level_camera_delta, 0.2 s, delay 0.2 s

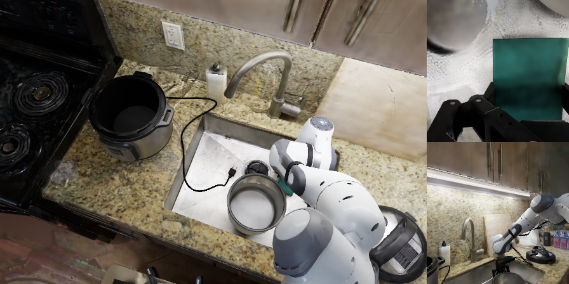R 283 1081 368, -9 98 -17, -88 0 48, 66. Camera 1105, 0 90 44, 100 0 0

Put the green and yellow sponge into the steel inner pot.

R503375500499500501460
